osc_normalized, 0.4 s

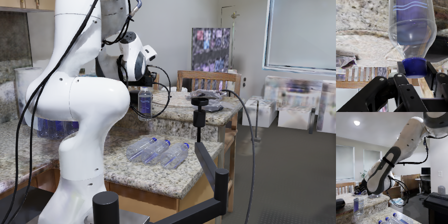R 671 152 254, 75 17 -64, -21 98 1, 31. Camera -606 -493 500, 89 37 -26, 38 -92 0

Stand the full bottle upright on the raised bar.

[0.319, -0.122, 0.299, -0.002, -0.005, -0.064, 0.32]
